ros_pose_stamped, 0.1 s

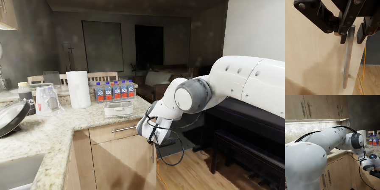R 782 -33 -237, 54 -5 -84, -8 -100 0, 26. Camera 9 418 356, 87 -42 -25, -44 -90 -3
pose: {position: {x: 0.7821, y: -0.0335, z: -0.2371}, orientation: {x: 0.958, y: -0.041, z: 0.283, w: 0.012}}
gripper: {position: 0.0261}

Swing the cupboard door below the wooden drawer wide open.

pose: {position: {x: 0.7822, y: -0.0332, z: -0.2369}, orientation: {x: 0.958, y: -0.040, z: 0.282, w: 0.012}}
gripper: {position: 0.0000}
